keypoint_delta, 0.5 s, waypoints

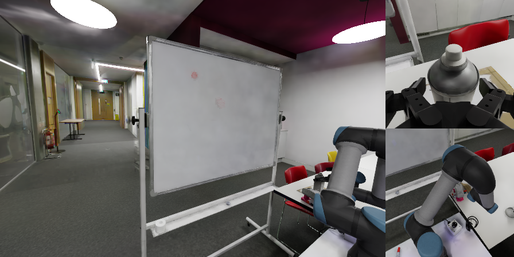R 1028 533 1166, -7 50 87, 100 0 7, 82. Camera 654, 0 13 99, 100 -3 0

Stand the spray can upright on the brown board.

R501481484497500500506499501
